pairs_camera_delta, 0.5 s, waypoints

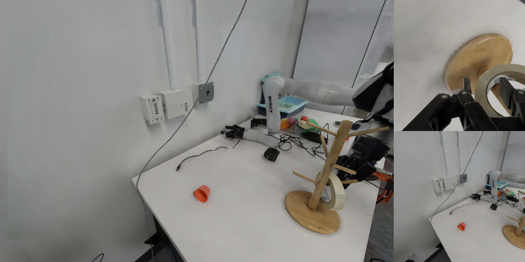R 491 177 536, -47 86 22, -36 5 -93, 40. Camera 530, -5 -89 -46

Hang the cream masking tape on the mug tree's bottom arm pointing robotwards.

position x=+44 y=-87 z=-27 rotation rx=-0.7 ry=-0.2 rz=+0.5 grip=+47
